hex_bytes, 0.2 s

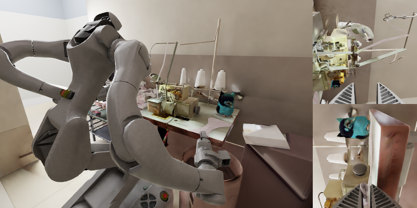R 243 423 695, 21 0 98, 1 100 0, 13. L -111 205 887, 88 -14 45, -11 -99 -7, 36. Camera 443, 0 34 94, 100 0 0

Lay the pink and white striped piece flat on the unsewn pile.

7D45BD813800800800EAE800800800800800800B4E
